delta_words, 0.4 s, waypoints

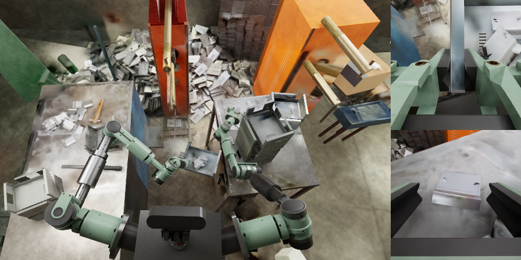R 322 1367 920, 40 57 72, 87 0 -49, 75. L -61 1299 517, 13 89 44, 96 0 -29, 12. Camera 1385, 1 87 49, 100 -1 0

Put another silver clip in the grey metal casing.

R right 1 down 13 near 1 tipright 1 close 4 L right 0 tipaway 0 close 12
